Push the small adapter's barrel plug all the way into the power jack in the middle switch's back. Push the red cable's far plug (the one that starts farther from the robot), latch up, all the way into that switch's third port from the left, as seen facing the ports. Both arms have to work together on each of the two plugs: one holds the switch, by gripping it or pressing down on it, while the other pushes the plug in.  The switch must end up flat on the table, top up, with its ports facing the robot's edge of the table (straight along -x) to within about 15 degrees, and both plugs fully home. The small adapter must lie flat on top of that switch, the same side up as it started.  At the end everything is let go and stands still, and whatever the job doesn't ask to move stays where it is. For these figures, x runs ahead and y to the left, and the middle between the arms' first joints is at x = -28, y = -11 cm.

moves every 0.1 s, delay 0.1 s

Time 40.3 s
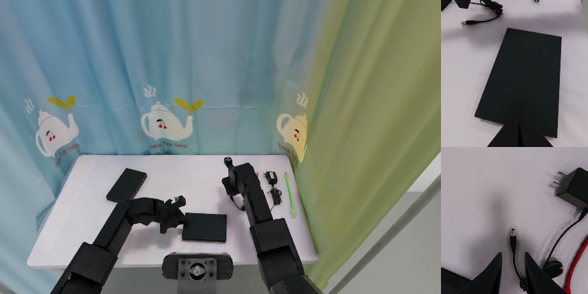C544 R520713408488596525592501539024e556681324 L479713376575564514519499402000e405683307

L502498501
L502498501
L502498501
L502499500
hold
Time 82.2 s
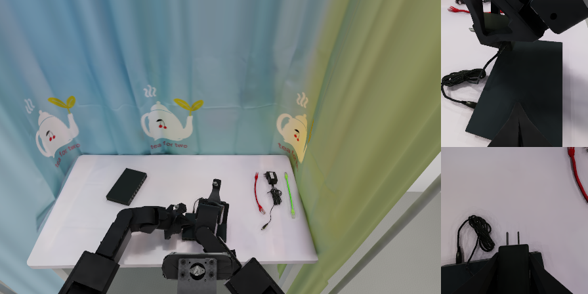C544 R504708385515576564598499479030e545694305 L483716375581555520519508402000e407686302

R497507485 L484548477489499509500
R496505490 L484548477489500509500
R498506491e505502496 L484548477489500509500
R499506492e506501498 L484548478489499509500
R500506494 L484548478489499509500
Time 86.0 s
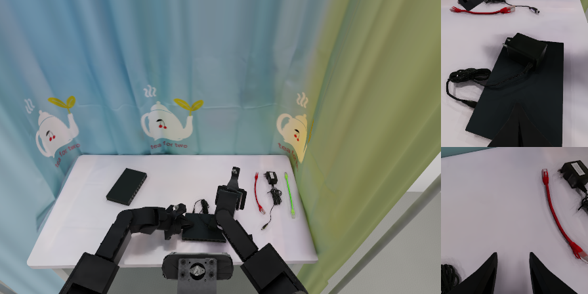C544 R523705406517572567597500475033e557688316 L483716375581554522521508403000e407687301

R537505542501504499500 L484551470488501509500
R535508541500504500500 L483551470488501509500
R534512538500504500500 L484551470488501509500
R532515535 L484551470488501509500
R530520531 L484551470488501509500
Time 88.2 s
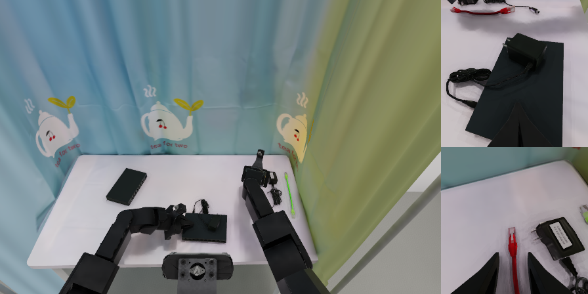C544 R544715434518570569597501474031e560675329 L483716375581554522521508403000e407687301

R509513510499494499500 L484551470488501509500
R511506507 L484551470488501509500
R513504504 L484551470488501509500
R512506503 L484551470488501509500
R510507502500500499500 L484551470488501509500
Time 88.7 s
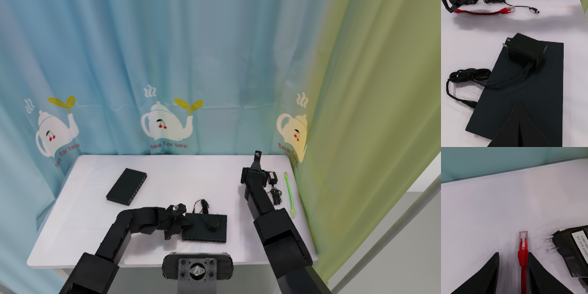C544 R544720436514571570598500480031e560674331 L483716375581554522521508403000e407687301

R508506502 L484551470488501509500
R508504502 L484551470488501509500
R508504501 L484551470488501509500
R506503502 L484551470488501509500
R506505501 L484551470488501509500
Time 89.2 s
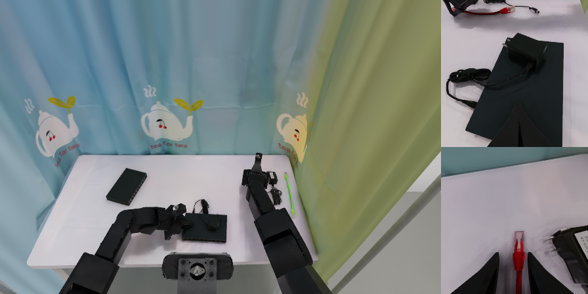C544 R545722437513570570598500481031e560673331 L483716375581554522521508403000e407687301

R506505500 L484551470488501509500
R505505498 L484551470488501509500
R504505498 L484551470488501509500
R504504498 L484551470488501509500
R504504498 L484551470488501509500
R503504498 L484551470488501509500
R504503499 L484551470488501509500
R503503499 L484551470488501509500
R503503499499500499469 L484551470488501509500
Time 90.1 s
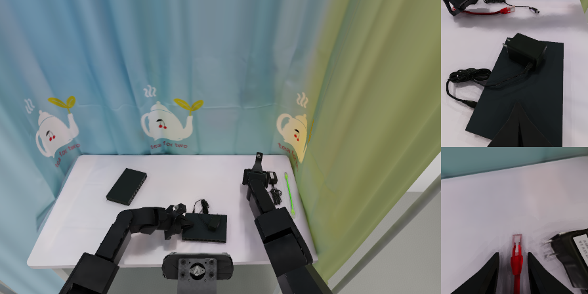C544 R546722437513570570598500481031e560673332 L483716375581554522521508403000e407687301

R502503499499500499469 L484551470488501509500
R504502498500501499483 L484551470488501509500
R504502498500501499490 L484551470488501509500
R503502498500500499490 L484551470488501509500
R502502499500500500490 L484551470488501509500
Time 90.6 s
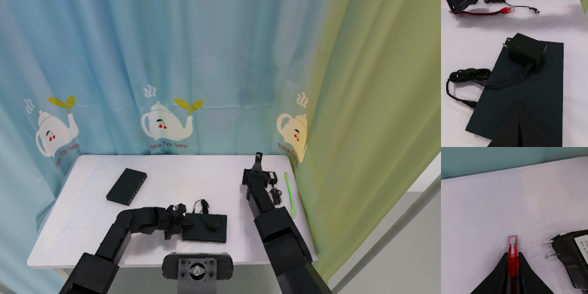C544 R546722438514570570598500481011e561673331 L483716375581554522521508403000e407687301

R501486496 L484551470488501509500
R501469494 L484551470488501509500
R496459487503498499490 L484551470488501509500
R488450483505497499490 L484551470488501509500
R476461468506496500490 L484551470488501509500
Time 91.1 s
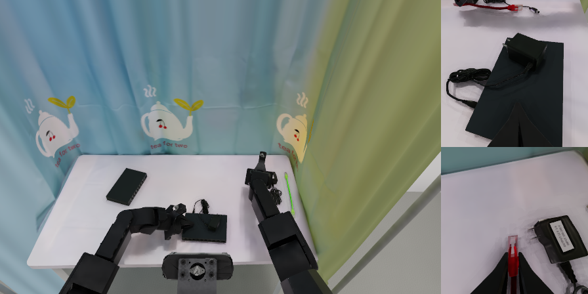C544 R548714430515574566598499478011e564678325 L483716375581554522521508403000e407687301

R471476456506495500490 L484551470488501509500
R470488447505495500490 L484551470488501509500
R473489446505496500490 L484551470488501509500
R472484449505496501490 L484551470488501509500
R472483449505496501490 L484551470488501509500
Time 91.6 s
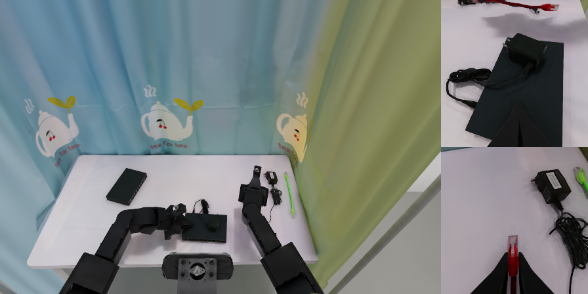C544 R538712404515572567598499479011e568690308 L483716375581554522521508403000e407687301

R472485448505495501490 L484551470488501509500
R473488446504495501490e496518460 L484551470488501509500
R475489446504496501490e493517459 L484551470488501509500
R472490445503497503490 L484551470488501509500
R462490448503495503490 L484551470488501509500
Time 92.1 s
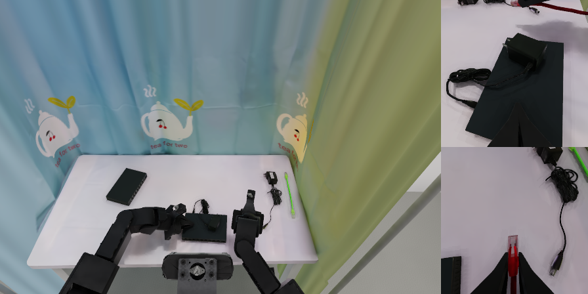C544 R531711377516571569598497481011e567698289 L483716375581554522521508403000e407687301

R457490451503495503490 L484551470488501509500
R452493458503495503490 L484551470488501509500
R446497464503494504490 L484551470488501509500
R443499473503494503490e462508479 L484551470488501509500
R441501478503494503490e460506484 L484551470488501509500
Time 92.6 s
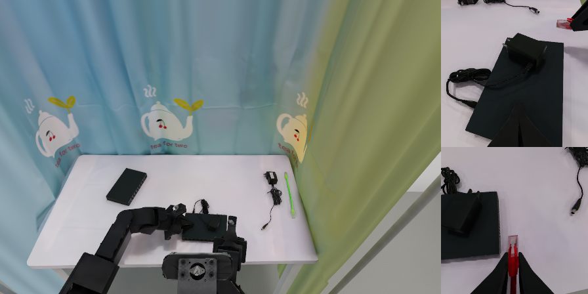C544 R512712357511568572599498487011e557703275 L483716375581554522521508403000e407687301

R441504481502494503490 L484551470488501509500
R442505481501494501490 L484551470488501509500
R453506490501495501490 L484551470488501509500
R459507498501496502490 L484551470488501509500
R473507505e487498519 L484551470488501509500
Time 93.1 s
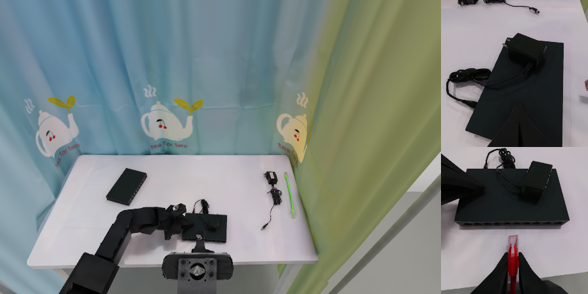C544 R490716351506567574600499494011e543704271 L483716375581554522521508403000e407687301

R477505508e491497524 L484551470488501509500
R484495512503497500490 L484551470488501509500
R492493508 L484551470488501509500
R492492503 L484551470488501509500
R492492503 L484551470488501509500
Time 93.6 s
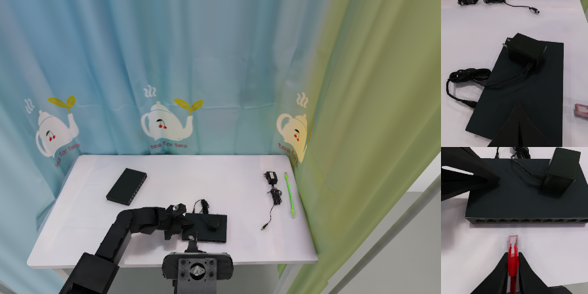C544 R486720352506567574600498494011e541703275 L483716375581554522521508403000e407687301

R492491503 L484551470488501509500
R492492503 L484551470488501509500
R493492503 L484551470488501509500
R495493503 L484551470488501509500
R497496502 L484551470488501509500
R499497501 L484551470488501509500
R499498500 L484551470488501509500
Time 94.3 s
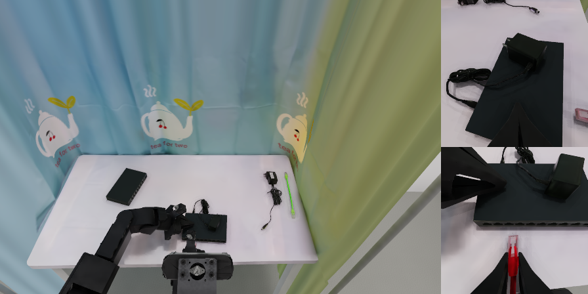C544 R485718353504567574600499495010e540703276 L483716375581554522521508403000e407687301

L484551470488501509500
L484551470488501509500
L484551470488501509500
L484551470488501509500
L484551470488501509500
R500500503 L484551470488501509500
R499501506 L484551470488501509500
R499502508 L484551470488501509500
R499503509e503497518 L484551470488501509500
R501505506e505497518 L484551470488501509500
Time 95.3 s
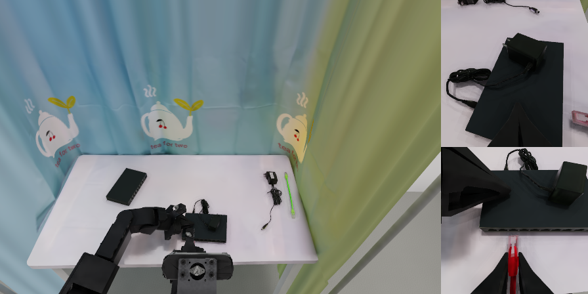C544 R483718354503567574600502494010e539703278 L483716375581554522521508403000e407687301

R502503505501499497490 L484551470488501509500
R508508500499500497490 L484551470488501509500
R508511498498500497490 L484551470488501509500
R507509498 L484551470488501509500
R506508498 L484551470488501509500
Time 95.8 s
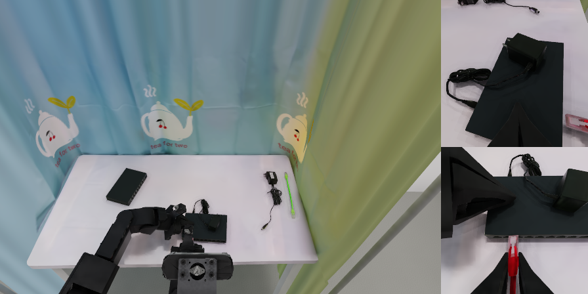C544 R482717356502566575600501495010e540702282 L483716375581554522521508403000e407687301

R505507498 L484551470488501509500
R503504499 L484551470488501509500
R501502499 L484551470488501509500
L484551470488501509500
L484551470488501509500
R501500502 L484551470488501509500
R501500504 L484551470488501509500
R501500506 L484551470488501509500
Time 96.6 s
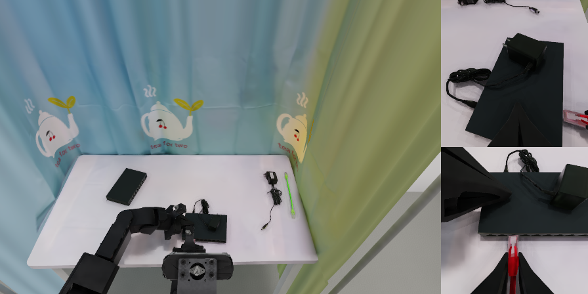C544 R483718356504566575600500495010e541702283 L483716375581554522521508403000e407687301

R502500508e504497514 L484551470488501509500
R502498508e505496517 L484551470488501509500
R502496508 L484551470488501509500
R500498504 L484551470488501509500
R500499504 L484551470488501509500
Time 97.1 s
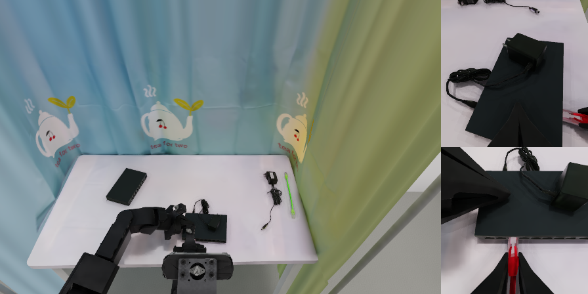C544 R484719357504567574600500496010e542701286 L483716375581554522521508403000e407687301

R500499504 L484551470488501509500
R500499504e503497512 L484551470488501509500
R500498504e503497513 L484551470488501509500
R500496505 L484551470488501509500
R501497503 L484551470488501509500
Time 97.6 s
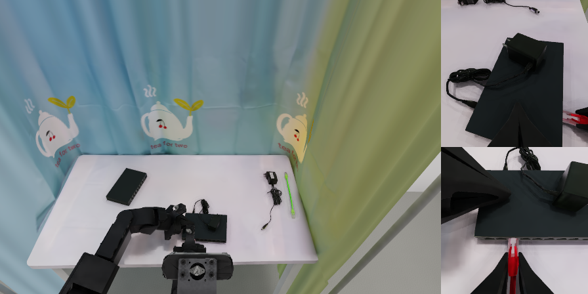C544 R483720358503567574600500496011e543701289 L483716375581554522521508403000e407687301

R501497503 L484551470488501509500
R501497502 L484551470488501509500
R500497502 L484551470488501509500
R500498502 L484551470488501509500
R500498502 L484551470488501509500
R500498502 L484551470488501509500
R500498502 L484551470488501509500
R500498502 L484551470488501509500
R500498501 L484551470488501509500
L484551470488501509500
R500499502 L484551470488501509500
R501499504 L484551470488501509500
R501498506 L484551470488501509500
R500497507 L484551470488501509500
R501498506 L484551470488501509500
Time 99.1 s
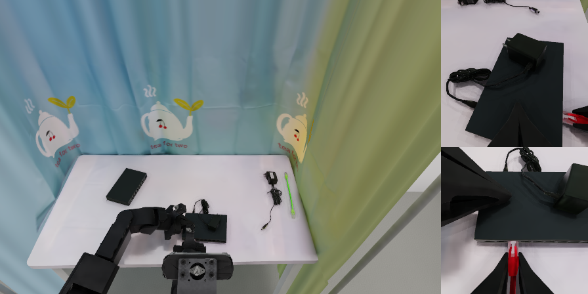C544 R483720359504567574600499496010e543700290 L483716375581554522521508403000e407687301

R501498507e503496513 L484551470488501509500
R501497507e503496514 L484551470488501509500
R501497506 L484551470488501509500
R501498503 L484551470488501509500
R501498503 L484551470488501509500
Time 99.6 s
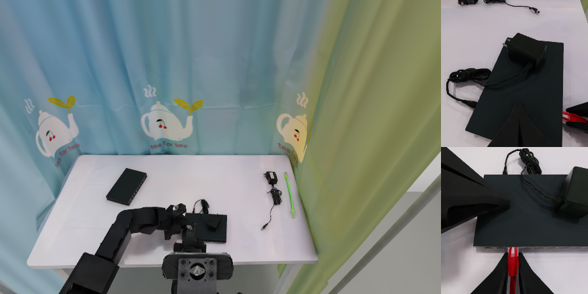C544 R483720360503568574600500495010e544699294 L483716375581554522521508403000e407687301

R501498503 L484551470488501509500
R501498503 L484551470488501509500
R501498503 L484551470488501509500
R501498503 L484551470488501509500
R501498503 L484551470488501509500
R501498503 L484551470488501509500
R501499502 L484551470488501509500
R501500501 L484551470488501509500
R501501500501500500506 L484551470488501509500
R500501500 L484551469488501509500
R501501500501500499516e502498505 L485547472488501509500
R501501500501500499515e503498507 L486543474488501509500
R500497499500499499511 L489534480489501509500
R500497493 L493526485490501508500
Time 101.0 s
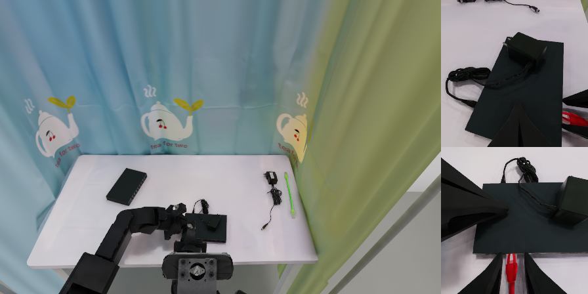C544 R484718361504566575600500494025e545699296 L483716374580557521521506402000e407687302

R502484491500499500505 L496518491492501507500
R504474488 L499510497493501505500
R517469488501500501507 L499499501494500504500
R529468489501502501505 L498489504496500502500
R540471490501503501508e523508474 L485477502499497501500
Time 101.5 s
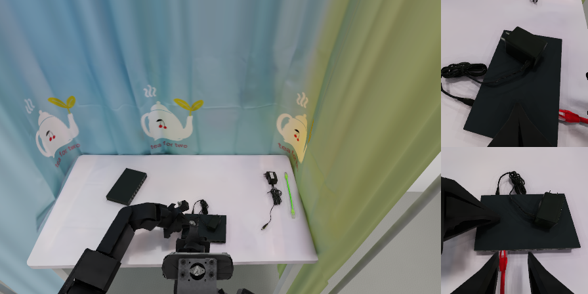C544 R490706358506565576600499493033e548698296 L482714374576563515520499402000e406685303

R544471491502504501506e521510465 L470470501500494501500
R529488487499504503500 L452470497502491502500
R511500491 L440475496500488503500
R502504495e494505482 L461488493500493502500
R501505495e493505482 L484498496501498502500
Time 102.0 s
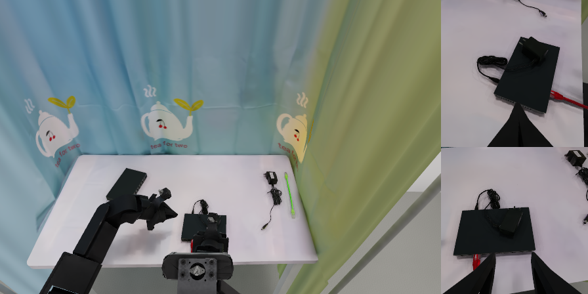C544 R501696358508561579600498491038e555700289 L465699374573563525533500406000e397682299

R500507491496502503500 L499504497
R496503495 L500505497
R497500498 L499506497
R498500498 L499505497
R499502498 L499505497
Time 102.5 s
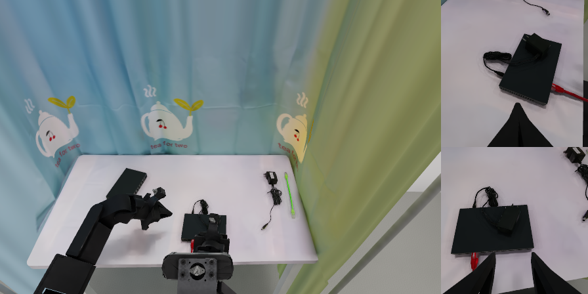C544 R501698356508563577599500490038e553701286 L465699374573563526533500406000e395681297

L500503498
L500502499
hold
hold
hold
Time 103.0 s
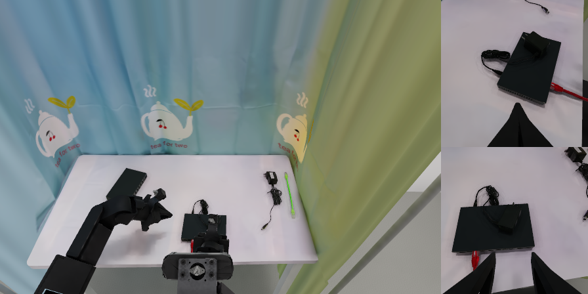C544 R501698355508564577599500490038e553701285 L465700374573563525533499406000e395681297

hold
hold
hold
hold
hold
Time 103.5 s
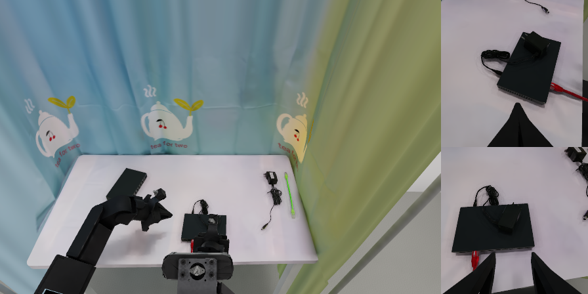C544 R501698355508564577599500489038e553701285 L465700374573563525533499406000e395681297

hold
hold
hold
hold
hold
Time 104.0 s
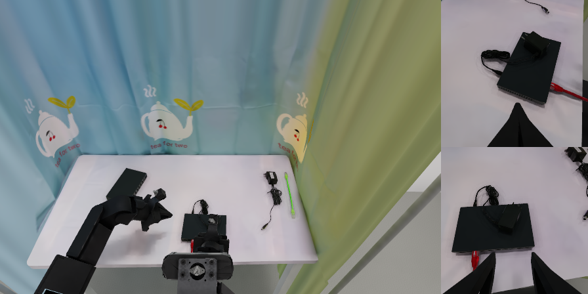C544 R501698355508564577599500489038e553701285 L465700374573563525533499406000e395681297

done
